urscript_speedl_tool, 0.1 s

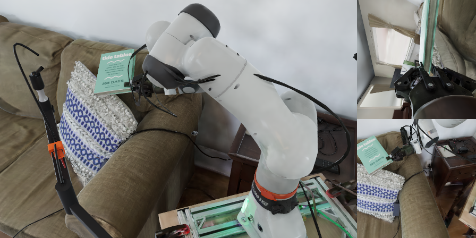R -209 722 1044, -98 16 11, 18 94 29, 26. Camera 925, 0 65 76, 100 0 0

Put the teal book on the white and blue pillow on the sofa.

speedl(in_tool([-0.012, 0.040, 0.024, 0.02, 0.02, -0.01]), a=5)
rq_move(255)
